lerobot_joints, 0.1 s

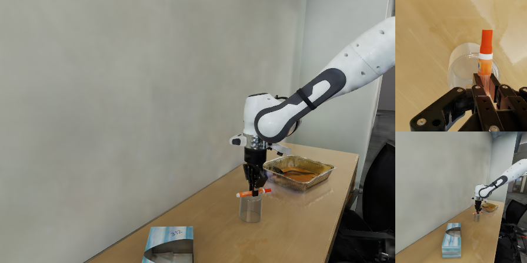R joints 4 21 -6 -113 2 132 -55, 608 -20 109, -1 -1 -100, -77 64 0, 16. Camera 309 771 518, 55 -80 -23, -82 -57 0
{"j1.pos": 4.2, "j2.pos": 20.9, "j3.pos": -6.3, "j4.pos": -112.8, "j5.pos": 1.9, "j6.pos": 132.4, "j7.pos": -54.7, "grip.pos": 18}

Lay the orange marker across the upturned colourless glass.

{"j1.pos": 3.7, "j2.pos": 21.7, "j3.pos": -6.1, "j4.pos": -112.4, "j5.pos": 3.1, "j6.pos": 133.7, "j7.pos": -56.5, "grip.pos": 0}
